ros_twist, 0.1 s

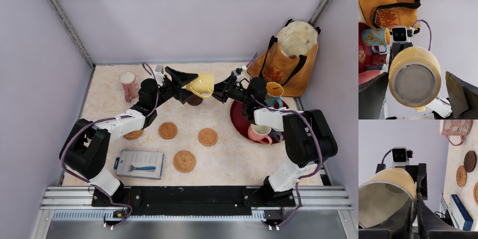R 387 -72 225, 51 86 1, 1 1 -100, 7. L 382 -13 266, 65 -76 1, -2 0 100, 86. Camera -107 17 855, 49 4 -87, 1 -100 -4

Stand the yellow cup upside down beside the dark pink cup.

right_twist: {linear: {x: 0.000, y: 0.000, z: 0.000}, angular: {x: 0.00, y: 0.00, z: 0.00}}
right_gripper: {position: 0.000}
left_twist: {linear: {x: -0.004, y: 0.004, z: -0.005}, angular: {x: 0.00, y: 0.00, z: 0.00}}
left_gripper: {position: 0.087}
